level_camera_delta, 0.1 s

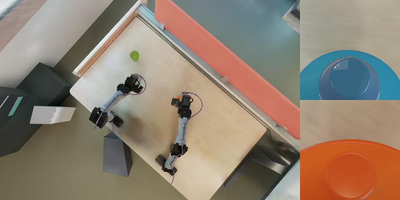R 250 1211 50, 7 93 35, 98 0 -20, 93. L -116 1201 196, 25 91 33, 81 -1 -59, 93. Camera 1300, 0 100 5, 100 0 0

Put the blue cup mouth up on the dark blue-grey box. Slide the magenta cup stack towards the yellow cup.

R501509503501500499500 L501499501500501499500
